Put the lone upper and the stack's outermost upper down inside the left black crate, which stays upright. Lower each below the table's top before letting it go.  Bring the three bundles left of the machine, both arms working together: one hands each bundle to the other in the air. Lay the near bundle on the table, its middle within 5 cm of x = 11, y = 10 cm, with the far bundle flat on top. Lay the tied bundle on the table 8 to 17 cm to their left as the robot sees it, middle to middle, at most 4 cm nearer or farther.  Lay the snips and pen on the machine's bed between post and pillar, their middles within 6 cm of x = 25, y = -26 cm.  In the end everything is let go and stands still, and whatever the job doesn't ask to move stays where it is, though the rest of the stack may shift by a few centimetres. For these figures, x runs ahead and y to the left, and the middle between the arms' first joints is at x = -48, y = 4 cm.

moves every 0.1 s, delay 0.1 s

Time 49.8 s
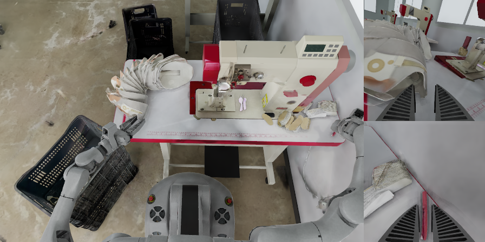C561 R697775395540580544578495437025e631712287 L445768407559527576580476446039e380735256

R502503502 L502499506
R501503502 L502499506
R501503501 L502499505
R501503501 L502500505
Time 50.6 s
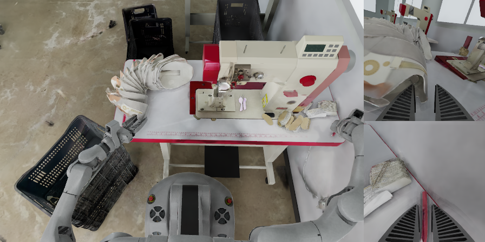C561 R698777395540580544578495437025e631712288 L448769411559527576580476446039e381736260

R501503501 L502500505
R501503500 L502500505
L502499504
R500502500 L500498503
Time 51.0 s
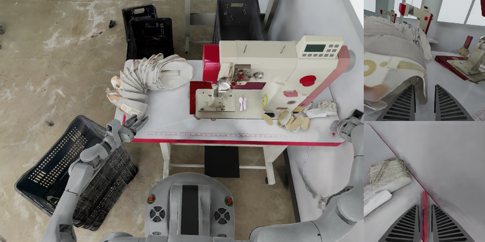C561 R698778396541580544578495437025e631712288 L449769412559527576580476446039e381736261

R501503500
R501504500
R501504500
R500500500
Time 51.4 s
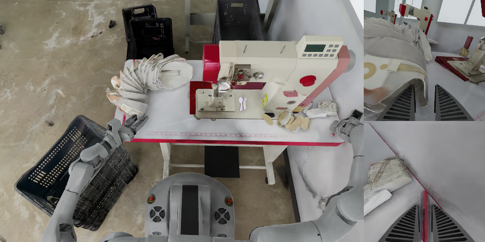C561 R698779396541580544578495437025e631713288 L449769413559527576580476446039e381736262

R500500500
hold
hold
R500500500500500500475 L500500500500500500461
R500500500500500500475 L500500500500500500461
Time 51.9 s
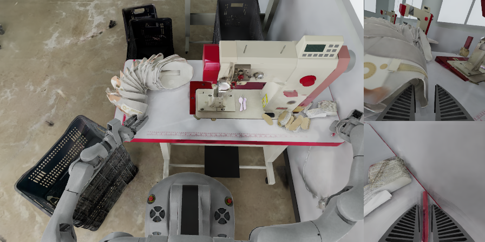C561 R698779396541580544578495437018e631713288 L449769413559527576581476446028e381736262

R500500500500500500491 L500500500500500500483
R500500500500500500491 L500500500500500500494
R500500500500500500491 L500500500500500500494
L500500500500500500494
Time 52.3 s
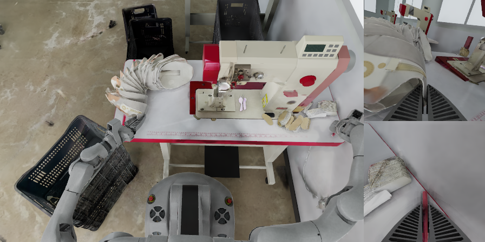C561 R698779396541580544578495437010e631712288 L449769413559527576581476446007e381736260

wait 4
R500490499 L500499490
R500480497 L500498481
R495472500500499500491 L503503472
R491469503499499499491 L503504468
R476476511497497499491 L503506467
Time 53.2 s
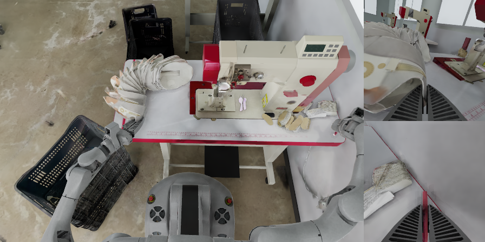C561 R697771395541581542578493438010e630710290 L447765404559526577581477446007e381736253

R461483518496494499491 L503506467
R447486516494491499491 L501505467
R437487512494489499491 L499504468499499500494
R434487505495487500491 L490505469498495500494
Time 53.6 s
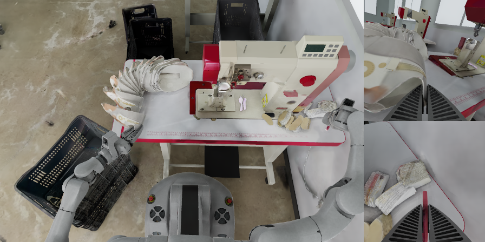C561 R681766399538584539583488445010e628707294 L447765394559525577581477446007e382737241

R434488496496486501491 L482505470497493500494
R437488490498486502491 L467505468497487500494
R439489487499486503491 L455504466496482500494
R439489490500487503491 L447508466494480500494
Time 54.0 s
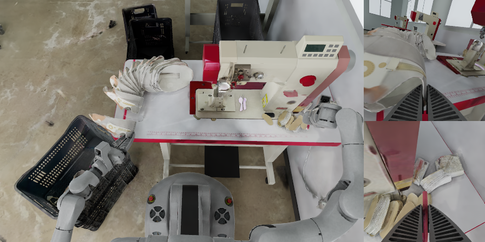C561 R653763398528587541592488464010e629706291 L435763383546527585588477459007e387739225

R438490494500488502491 L443512468494478500494e529505455
R437495499502489502491 L441522478491479500494e521506473
R435491506504490502491 L441529486489481499494
R436503507504491503491 L444535498488484499494
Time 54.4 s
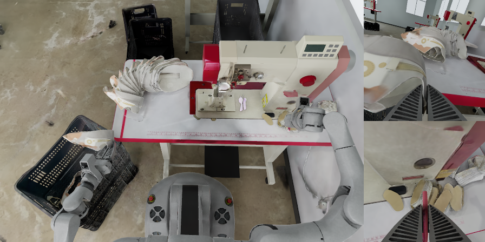C561 R627762396518587545598490480010e631705288 L410769373519537591596475490007e394740210

R436504512506491503491 L446539505488485499494
R446510518508493502491 L449540510487486499494
R456513523509495502491 L450540511487487499494
R465511537514497503491 L449538512487488500494
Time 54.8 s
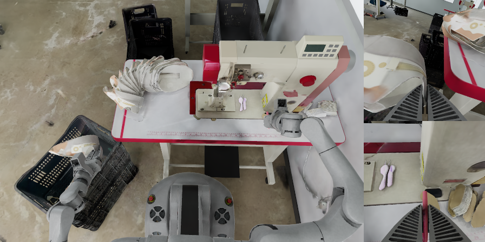C561 R604765403510583555599495490010e631706288 L388786374500553585595474517007e390740218

R473508550518499502491 L448538512487487499494
R480505547515500502491 L450540514488487499494
R483503541512500502491 L453541516489488499494
R490508531508500501491 L460543518490490499494
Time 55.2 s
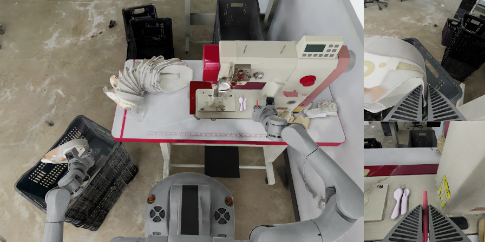C561 R594766425508567574600498491010e630712290 L366809379485571569588478542007e383738238

R494516521504500500491 L466545520491491499494
R497517514 L476544522493493499494
R498517510 L483540524495494499494
R499510505 L490541525496496499494e506515543
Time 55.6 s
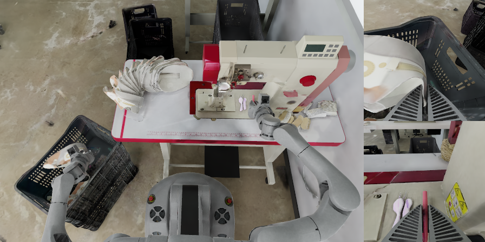C561 R593772431508564576600498491010e628714293 L358834383481581556583483553007e382739257

R499504502 L493541527497497499494
R500500501500500501516 L498543528498498497494
R500499501500500501516 L497543528499498498494
R500491496500500500513 L496539528
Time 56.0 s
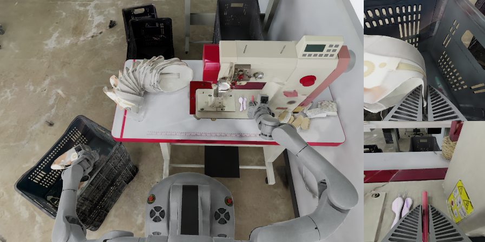C561 R593773432508565576600499491022e628714293 L356856391480584550582486556007e387745274

R500484492 L497536528501498498494
R500476485 L495531526
R501474480 L496526525
R501480481 L498519522
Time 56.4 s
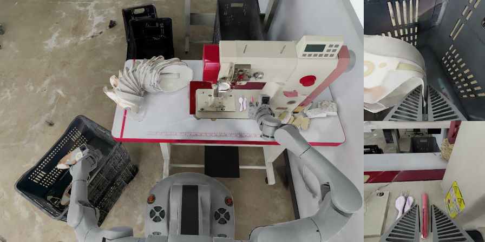C561 R592767426508565575600499491023e629713290 L354872398480585549581486557007e395749290

R501486484 L499514518
R501492491 L500505512
R501494498 L502498508
R500496500 L502498503
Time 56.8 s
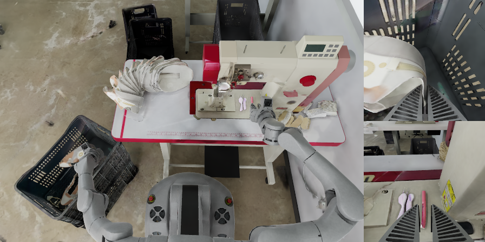C561 R593764422508565576600499491023e631712287 L354875402481585550580484558007e400748301

R500497500
R500497500
R500497500
R500498500
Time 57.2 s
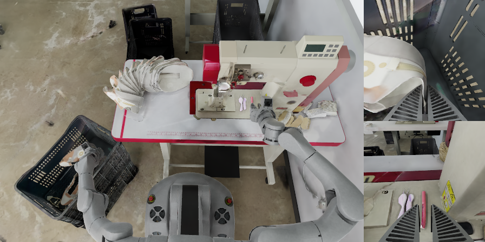C561 R593764422508565576600499491023e631712287 L354875403481584550580484557007e400748301

hold
hold
hold
R492504494497498500500 L501492496500501500540
R483509489494495499500 L503484492500500500540
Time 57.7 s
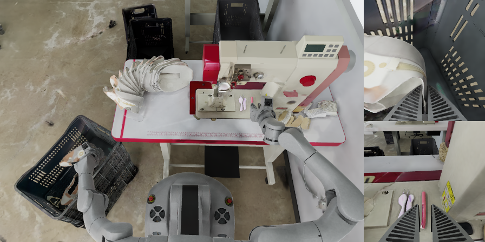C561 R592764421507566575600499491023e631712287 L354874403481584551580484557012e399748299

R482511484490493497500 L504478483499501501532
R486513480488492495500 L506475478498501501509
R504506479488494494540 L506468473498502501500
R521502477488497493540 L508462472499503501500
